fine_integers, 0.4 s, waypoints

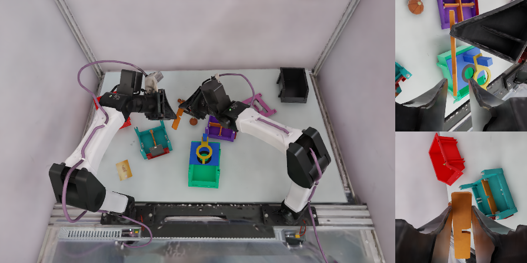R 359 87 227, 62 61 -50, -10 -57 -82, 23. L 306 133 249, 41 -63 -66, -29 -78 56, 25. Camera -174 13 968, 50 3 -87, 1 -100 -3
35943,8698,22685,-21133,4821,-6831,2319,30619,13327,24885,23785,-1838,6600,2469

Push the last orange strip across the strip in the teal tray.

35943,8698,22685,-21133,4821,-6831,0,31281,12397,22935,23833,-1631,6560,2562
